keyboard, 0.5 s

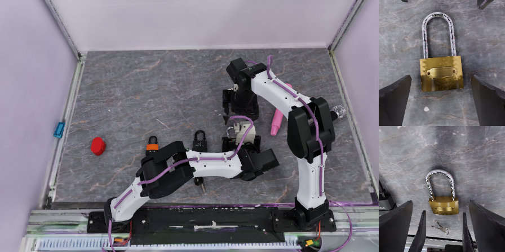R 144 910 507, -10 99 8, 99 10 -1, 73. L 143 944 413, -4 54 84, 100 1 4, 76. Camera 979, -3 88 47, 100 3 0

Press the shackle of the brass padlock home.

R> r2 s1 z2 L> f10 x1
